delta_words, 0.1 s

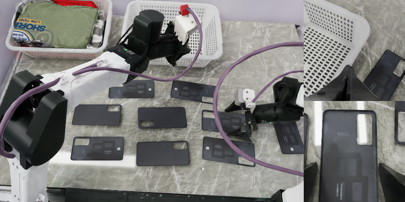R 255 682 275, -85 52 11, 11 -3 99, 85. L 111 529 449, 83 30 46, 46 9 -89, 2. Camera 702, 0 89 46, 100 0 0

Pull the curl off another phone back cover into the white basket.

R left 8 up 50 away 18 tipaway 11 ccw 1 open 1 L left 52 up 12 away 56 tipnear 7 ccw 19 tipleft 1 close 2
